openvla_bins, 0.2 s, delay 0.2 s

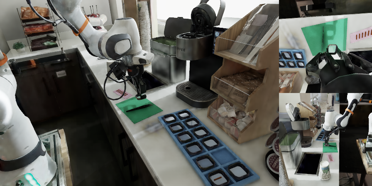R 8 8 841, 20 83 52, -33 -44 84, 41. Camera 468, -9 -87 -49

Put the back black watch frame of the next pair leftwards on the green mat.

128 132 131 128 129 128 4
